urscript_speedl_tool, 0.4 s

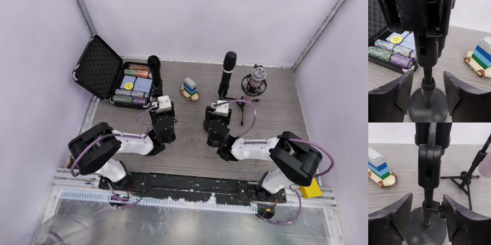R 164 751 475, 20 4 98, 98 -8 -20, 50. L -99 748 491, -26 2 97, 97 0 26, 50. Camera 912, 1 88 47, 100 -1 0

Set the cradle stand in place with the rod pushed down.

speedl(in_tool([0.010, -0.007, -0.073, 0.11, 0.00, -0.02]), a=5) # right
rq_move(101) # right
speedl(in_tool([0.015, -0.003, -0.065, -0.02, 0.00, 0.02]), a=5) # left
rq_move(76) # left
